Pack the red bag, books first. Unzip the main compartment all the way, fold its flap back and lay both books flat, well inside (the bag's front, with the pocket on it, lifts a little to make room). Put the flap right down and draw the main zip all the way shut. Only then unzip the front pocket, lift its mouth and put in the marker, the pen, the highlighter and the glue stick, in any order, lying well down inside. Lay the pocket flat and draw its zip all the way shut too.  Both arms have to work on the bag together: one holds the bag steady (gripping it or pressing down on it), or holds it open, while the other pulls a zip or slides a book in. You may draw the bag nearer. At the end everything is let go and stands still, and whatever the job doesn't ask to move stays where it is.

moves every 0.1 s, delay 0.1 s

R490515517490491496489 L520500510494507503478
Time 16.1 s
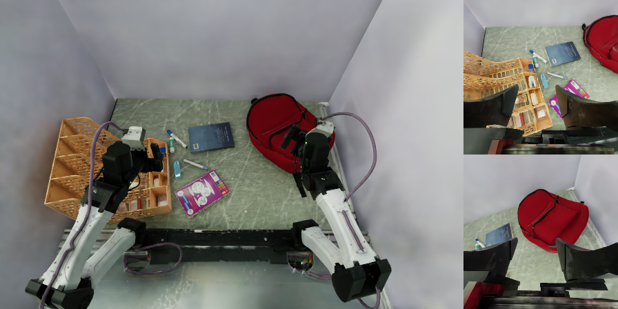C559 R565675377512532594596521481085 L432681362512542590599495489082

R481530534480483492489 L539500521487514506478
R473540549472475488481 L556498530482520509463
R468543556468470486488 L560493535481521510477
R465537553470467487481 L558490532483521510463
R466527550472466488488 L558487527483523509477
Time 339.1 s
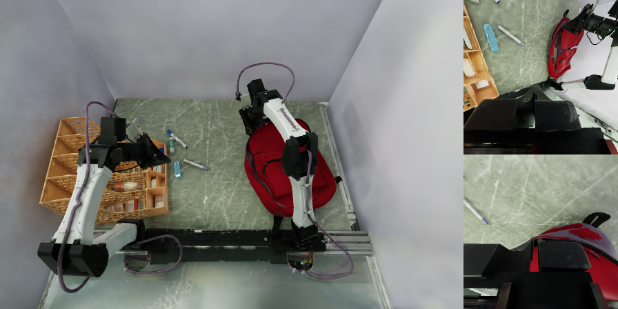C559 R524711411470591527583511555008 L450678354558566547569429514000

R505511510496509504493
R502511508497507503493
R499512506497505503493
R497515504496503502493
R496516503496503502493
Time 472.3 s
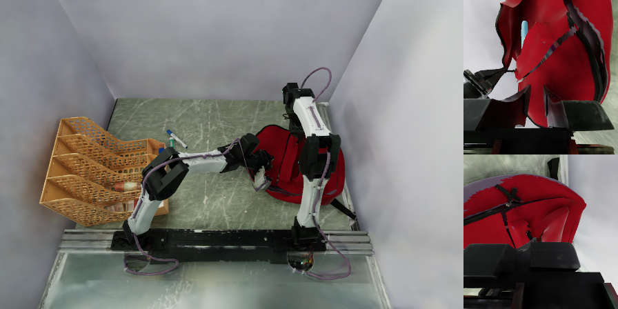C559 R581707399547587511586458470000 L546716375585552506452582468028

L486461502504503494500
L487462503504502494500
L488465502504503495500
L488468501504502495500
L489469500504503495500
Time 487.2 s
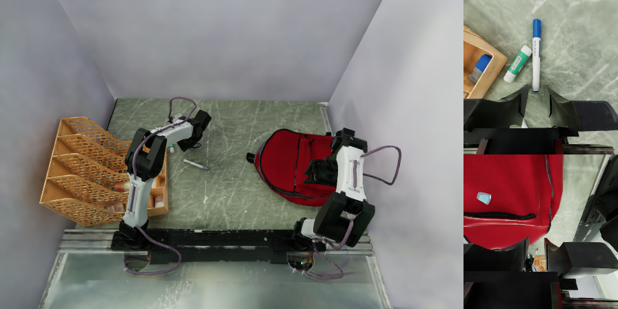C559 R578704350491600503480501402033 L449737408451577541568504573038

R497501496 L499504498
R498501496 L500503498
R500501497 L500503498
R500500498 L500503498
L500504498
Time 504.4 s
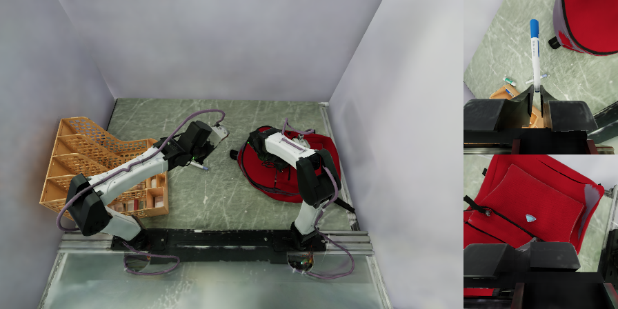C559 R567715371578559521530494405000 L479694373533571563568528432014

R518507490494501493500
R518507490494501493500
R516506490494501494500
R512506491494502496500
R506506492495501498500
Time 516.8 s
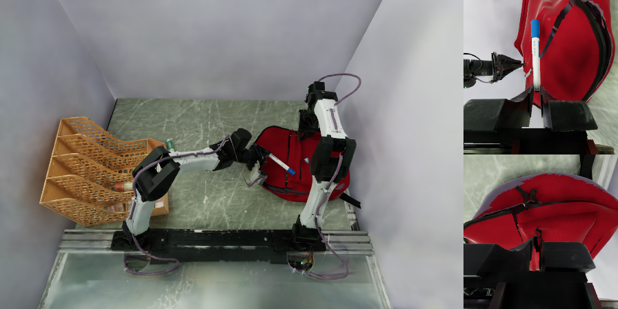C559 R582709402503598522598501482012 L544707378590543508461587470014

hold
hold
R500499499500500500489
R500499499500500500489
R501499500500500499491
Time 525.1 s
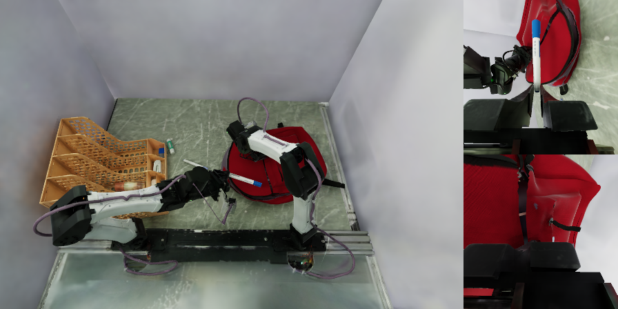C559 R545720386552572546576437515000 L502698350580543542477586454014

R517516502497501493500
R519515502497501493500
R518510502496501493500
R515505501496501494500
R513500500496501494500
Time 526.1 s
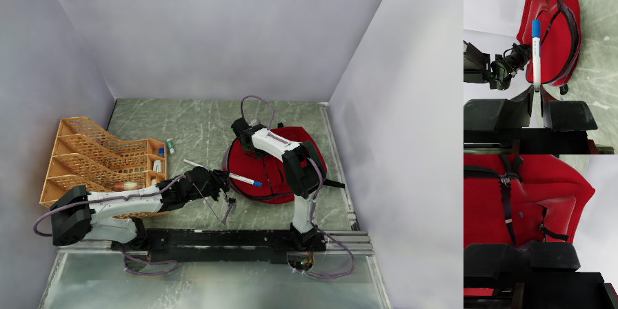C559 R550718390553572545575435514000 L502698350580543542477586454014

R512482507497503499500
R513482507497506503500
R512483507497509507500
R511485506497510510500
R508492501497508507500
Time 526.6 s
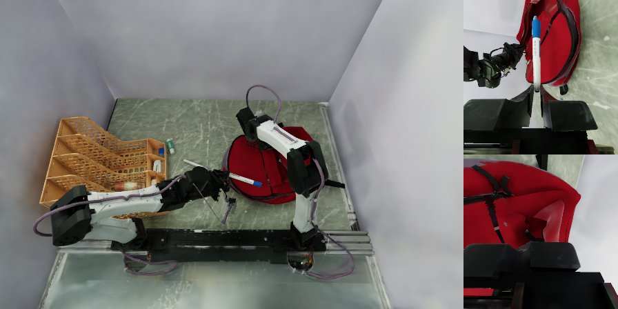C559 R552711395549576543581442509000 L502698350580543542477586454014

R506498497496505503500
R507501496497504499500
R507500497497503498500
R507500498498503498500
R507500498498503498500
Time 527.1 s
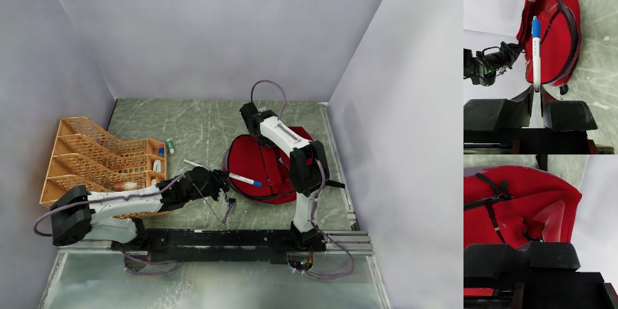C559 R552711394548578541583445508000 L502698350580543542477586454014

R507500498498503498500
R507501499498503498500
R506502499499502497500
R505503500499501497500
R504504500499500497500
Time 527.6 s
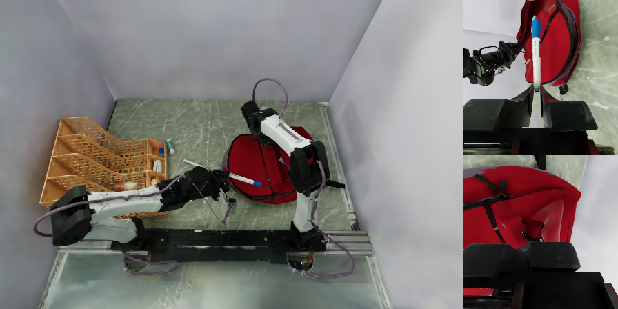C559 R553710394548578540584446507000 L502698350580543542477586454014

R504504500499500497500
R503503500
R503502500
R502500500
hold
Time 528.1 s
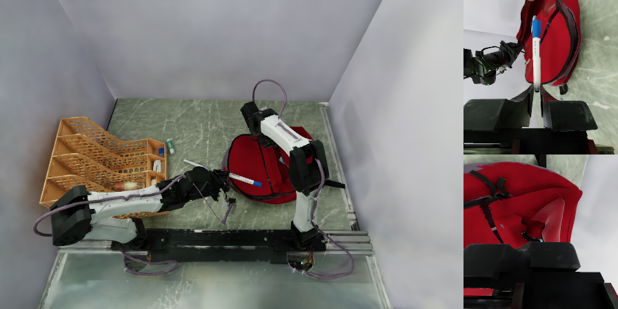C559 R553711394549578538583445507000 L502698350580543542477586454014

hold
R502500500500502499500 L511506509503501501490
R502500500500505499500 L521512518505502502490
R501500500500505499500 L524513520506503502490
R500499501500507501500 L530509524507504501490
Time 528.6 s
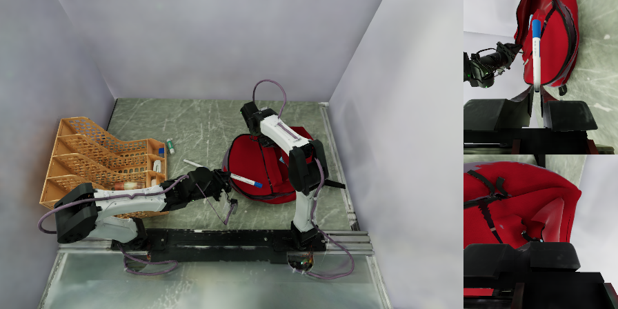C559 R554711394552577537582443505000 L505706351577549541471584455014

R499497502501508501500 L536496530510504497490
R499496502501507502500 L536487529510504495490
R499496502502508502500 L539491528509504495490
R499495502502509502500 L541494525509505496490
R498495503502508502500 L534491521507504495490
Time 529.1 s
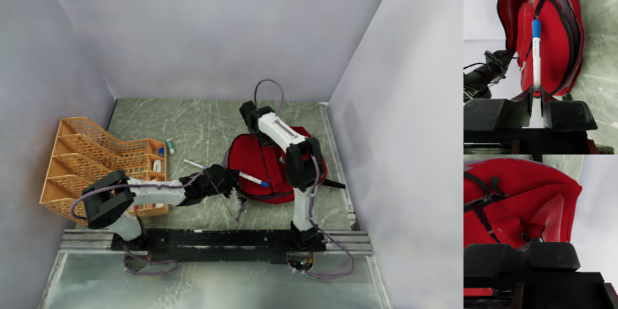C559 R554711394555577532582442500000 L516711360577548542466586463014

R499495503502508502500 L537493520506503496490
R499495502502509502500 L538493518505503496490
R498495503503507502500 L546494519505503495490
R496497501502505503500 L549496517505503495490
R493500499501503504500 L548495514504502495490
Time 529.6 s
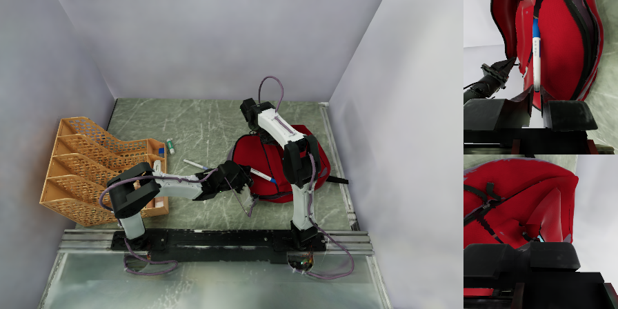C559 R556710395559575529580440492000 L526714365577548542464587467014

R490501499500501505500 L547496513503502495490
R489502500501501505500 L547499511503501496490
R489502500501500505500 L545501510502501497490
R490502500501500505500 L541503508
R491502500500500505500 L538506507
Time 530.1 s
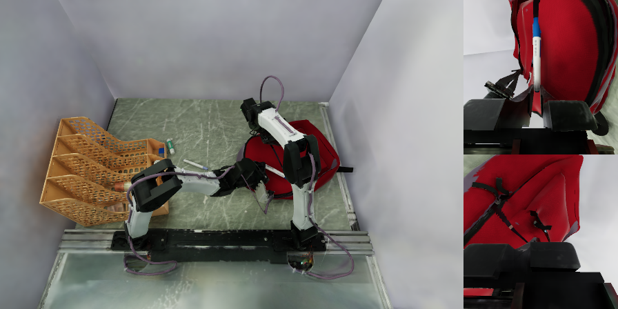C559 R556710395560575528580440490000 L542714369579543543466590471014

R493502500500500504500 L534508507500501500490
R494502500500500504500 L531510506
R496502499 L524511504
R497502499 L520511503
L518512502
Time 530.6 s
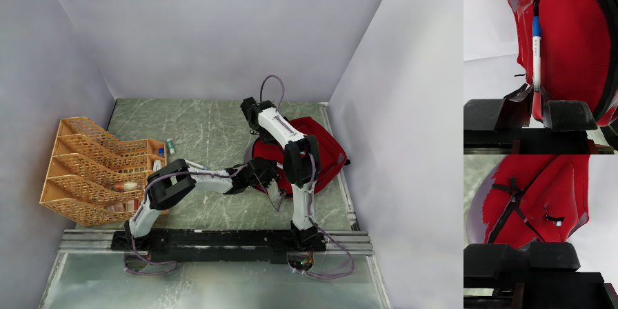C559 R555710395557578528582444490000 L552714371580542543467591473014

L517513502
L514513502
L512513502
L511514502
L512514502
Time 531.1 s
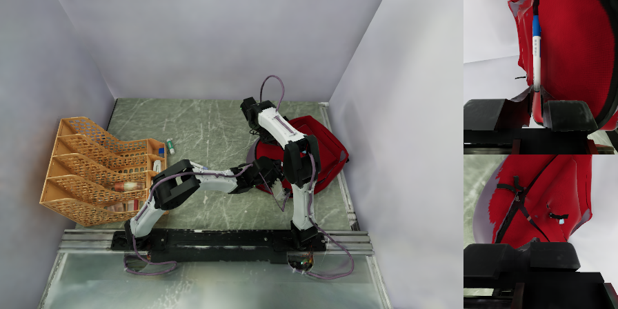C559 R555710395556578528582444490000 L556714372580541543467591474014

L513514502
L512515501
L509514500
L506514500
L504514500
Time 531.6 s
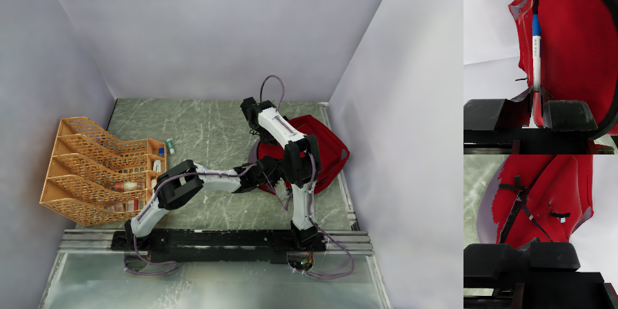C559 R555710395556578528582444490000 L559715373580541543467591474014

L504513500
L504513500
L503513500
L503513500
L501511499
L499511498
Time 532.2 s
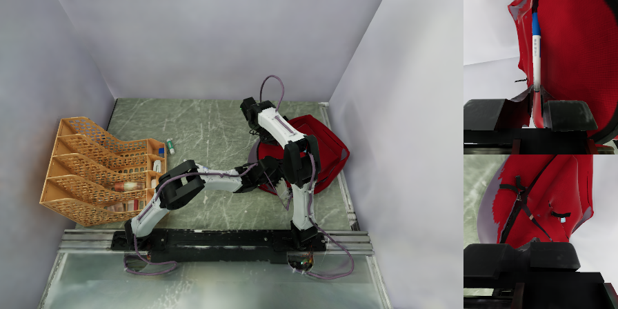C559 R554710395556578528582444490000 L560715373580541543467591474014

L498510498
L497510498
L497510498
L497510498
L497510498
L493502500
L488495502
L479485500
L471476496
R502482503 L458465491
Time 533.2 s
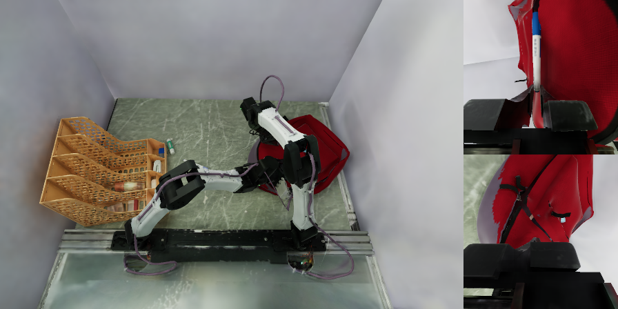C559 R555710395556578528582444490000 L557715371580543541467590472014

R502463507 L450456490
R513458500501507507500 L444449493501499499490
R524461491503514515500 L443442496502498495490
R540477473501521523500 L443442500502497491490
R548480464503527529500 L443445502502496489490
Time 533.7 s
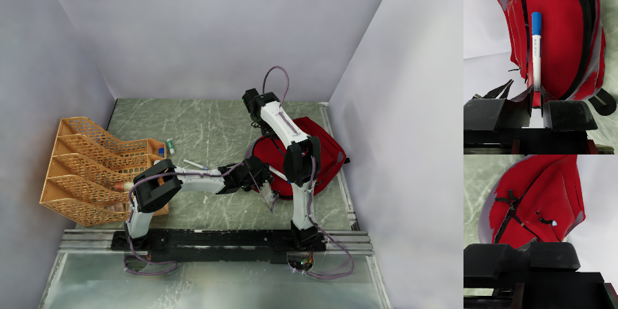C559 R561701394551583523586453479000 L535711367575552541461585464014

R547480460506529534500 L442450503502495488490
R539483462509529536500 L442455502502495488490
R532494463506528534514 L442457502502495487490
R529505466503529532509 L443456501502496487490
R527515468500529529520 L443457501502496487490
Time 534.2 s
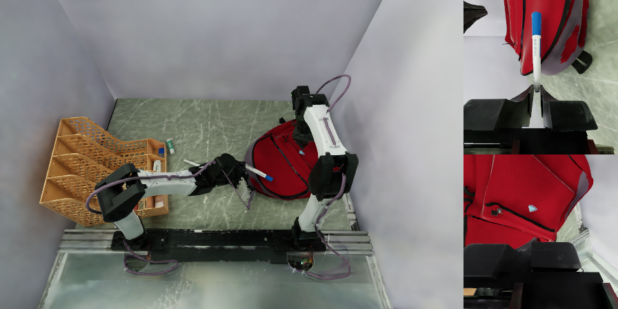C559 R580696378530595511582480446011 L513708366573552544468584456014

R526521467498530528510 L444458500502496488490
R527521466497530526521 L463464500503499490490
R528519466498530525513 L481470500504501492490
R516509480501521519509 L497475501505503493490
R503502491503511513500 L500480501505503495490
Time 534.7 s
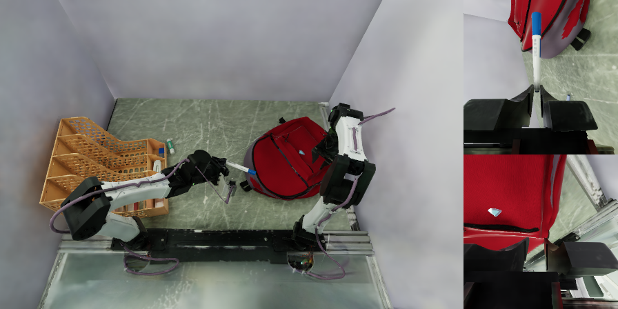C559 R595706363505600494557492418033 L499702366574549547475584451014

R493495503506503507500 L500478502506502495490
R489495505505500505500 L499477503507502495490
R491495504505500504500 L499478503507502495490
R493495503505501504500 L500479503506501495490
R494495503504501503500 L502485503505501496490
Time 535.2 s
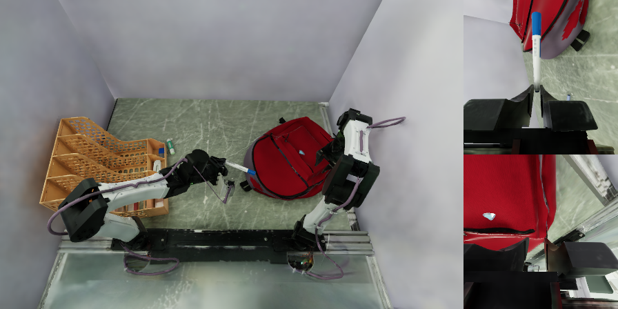C559 R594706363499600497555498417033 L498698366576545547478586453014

R497496502503501502500 L503492502503501498490
R499498502 L502497502
hold
hold
hold
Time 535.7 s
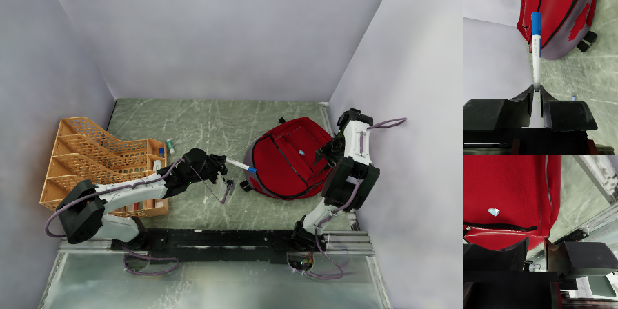C559 R593705364498600499555500416033 L499697366577543547479587456014

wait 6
R493508495500502499500
R484516489500503499500
R479523486500504499500
R479523488500503499500
R487516496502503498500
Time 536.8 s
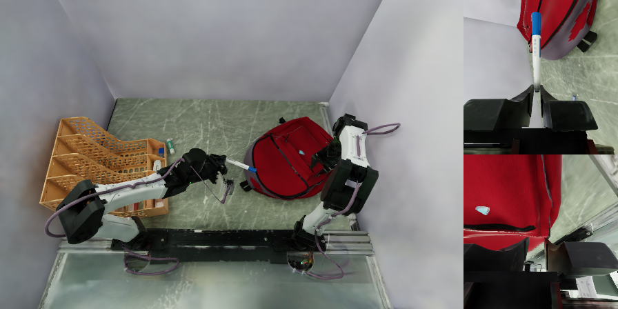C559 R587710359497600497552499415033 L499697366577543547479587456014

R495516501502502498500
R498516503
R499516502
R499512501
R499511500
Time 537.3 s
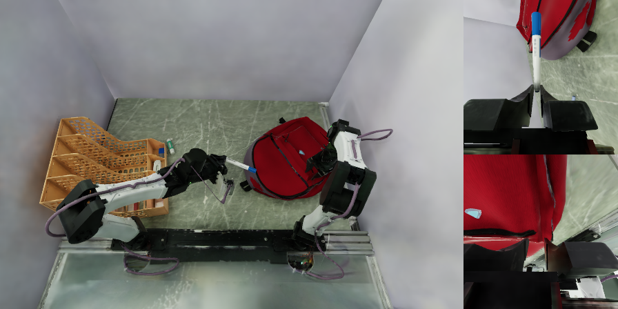C559 R586716360498600499550500413033 L499697366577543547478587455014

R498511500
R498513499
R498513498
R498514498
R498512498
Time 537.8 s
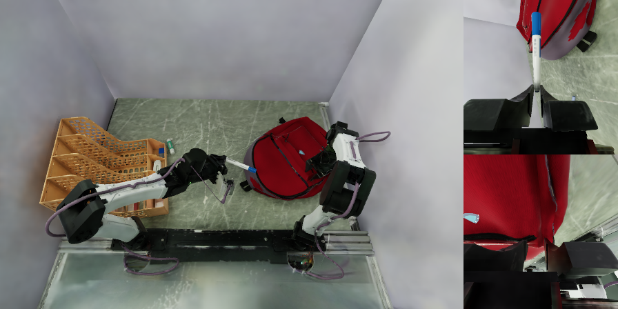C559 R586719360498600500550501413033 L499697366577543547478587455014

R498510498
R498507499
R498507498498499500480
R498506497498499500480
R497506496497499500486
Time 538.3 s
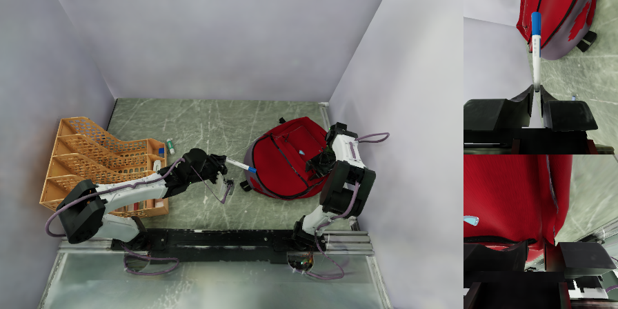C559 R587720361499600501550502413014 L499697366577543547478587455014

R497506496
R498504498
R500503498
R501502499
R501501499500500500487
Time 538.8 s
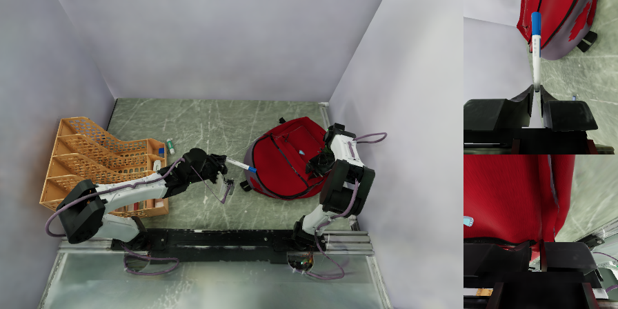C559 R586721360499600499551500414011 L499697366577543547479587456014

R501500499500500500487
R500500500500500500493
R500500501
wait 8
R495500500 L498500497
R490500499 L496500494
R483500497500504500499 L493500491
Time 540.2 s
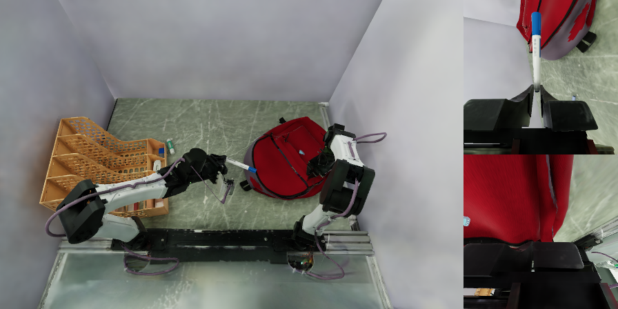C559 R586721359499600499552499414002 L499697366577543547478587455014

R476499496500507500499 L491500489
R469498493500511501499 L489500487
R465497491500513501499 L488503485
R465497490499515502499 L488506484
R464496490499516502499 L489508484
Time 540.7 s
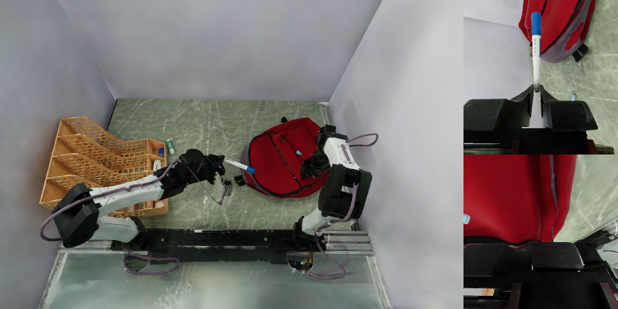C559 R576722359501600501541501409002 L496695364577542548480588456014

R465496489498516502499 L489508484
R465496488498516502499 L489508484
R465496487498516502500 L489508483
R466496486498516502500 L489508483
R466496485497516502500 L488508483
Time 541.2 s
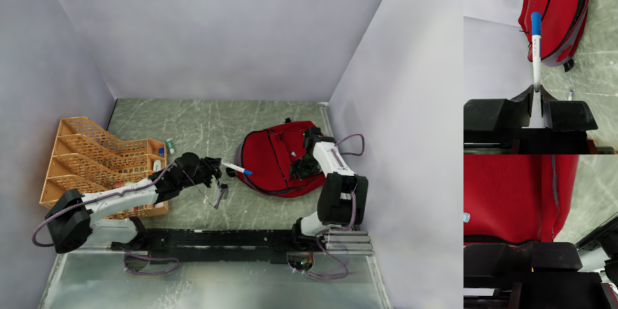C559 R565722358501600502524502403001 L494695361578542548480588457014

R466496485497516502500 L488509484
R468496485497514502500 L490510487
R470496485497512501500 L493510490
R474496485496508501500 L495510492
R477496485496504501500 L496510492
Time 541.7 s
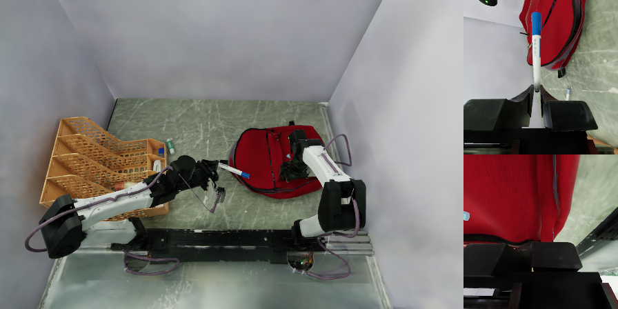C559 R555722357501600503510503401001 L492694359578541548480588456014

R487496486496501501514 L496510493
R496496487496499501510 L496509493
R503496487496498501523 L497508494
R507495489497498501514 L498503497
R506492490497497501516
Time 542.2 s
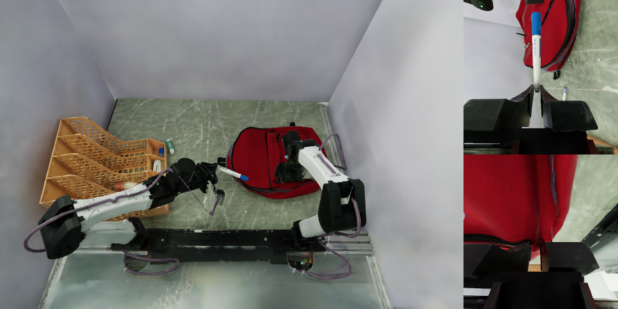C559 R553722356499600501506501400026 L491697357577543547478587455014

R504489491498497500506
R503475491498496499500
R503461492498496499500
R502448496499496499500
R501443500500495499500
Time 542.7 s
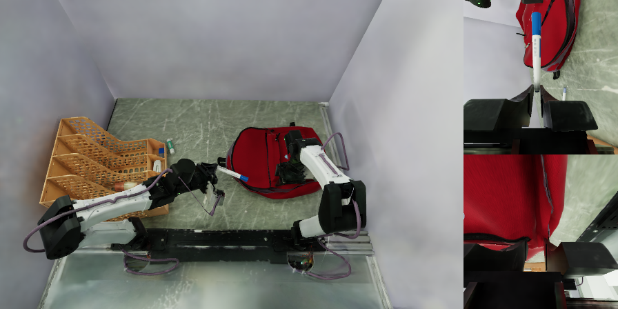C559 R553716356498600500505500400030 L491697357577543547479587455014

R500453504499483493492
R499465507497470486492
R499477515495459479485
R498485520495453474490
R502487524496451472487
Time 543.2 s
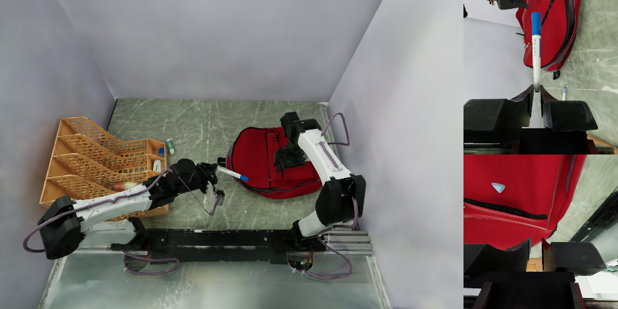C559 R549705365512599503537498407013 L491697357577543547479587455014

R505485526497450472493
R507487527496450471489
R508490527495449470495
R509495526494449469500
R510497526493449468500
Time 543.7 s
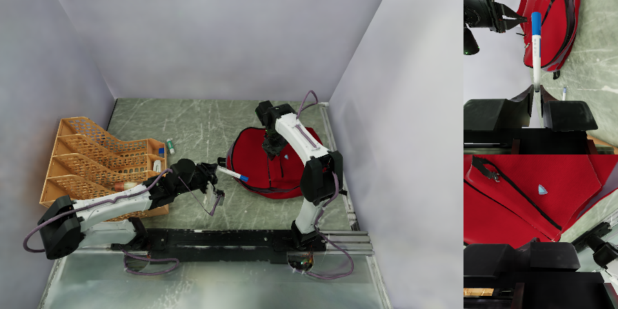C559 R546706375535593512577478440000 L491697357577543547479587455014

R510498529493449468500
R508498534494450468500
R506498538495449469500
R504497541496449469500
R504493532498462476500
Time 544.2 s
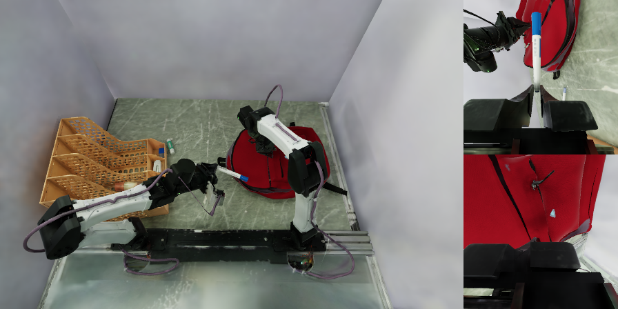C559 R547711384550582529586451490000 L491697357577543547479587455014

R506492521499475482500
R506492512499486487500
R506492507499491490500
R506493504499494492500
R505494503499495492500
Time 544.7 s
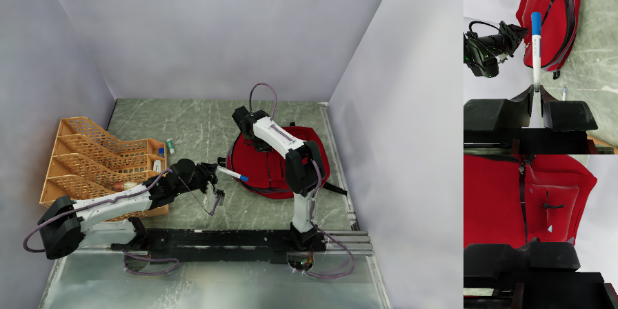C559 R548710388552578535583444502000 L491697357577543547479587455014

R504495502500496494500
R502496501500497496500
R500496500
R500498500
hold
